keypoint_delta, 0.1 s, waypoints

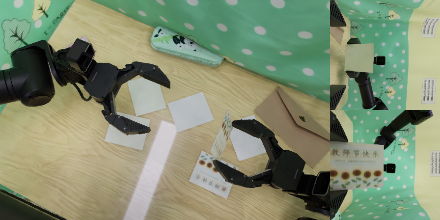R 124 602 86, -90 -5 43, 44 0 90, 88. L 1 566 148, 92 -4 -40, -40 -2 -92, 102. Camera 765, 0 97 25, 100 0 0

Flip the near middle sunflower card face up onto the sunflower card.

R510516486504504509495502490 L476525499503502504499504496
